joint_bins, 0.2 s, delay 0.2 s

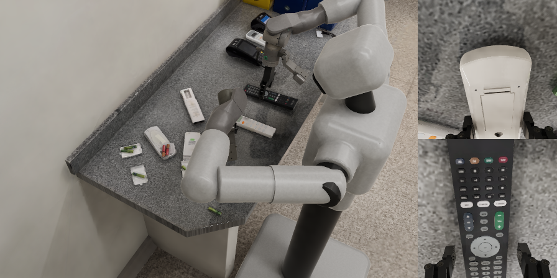R joints 122 67 -131 -116 -13 -43 64, 336 -278 40, 4 1 -100, 1 100 1, 64. L joints -98 32 103 -108 50 -53 -38, 384 -11 38, 19 -28 -94, 81 59 -1, 48. Camera -9 853 1169, 29 -56 -77, -89 -46 0

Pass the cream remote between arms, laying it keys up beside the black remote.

127 141 134 126 122 122 106 227 132 143 126 132 139 131 162 116
